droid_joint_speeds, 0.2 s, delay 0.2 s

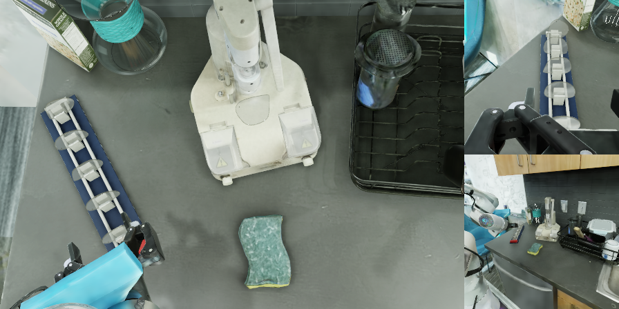R joints 142 36 -102 -155 155 150 54, 448 261 145, 74 45 -49, 52 -85 0, 82. Camera 323 -10 888, 31 11 -95, 3 -99 -10

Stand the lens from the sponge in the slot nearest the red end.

[0.01, -0.01, -0.01, 0.00, 0.00, 0.01, -0.01, 0.09]
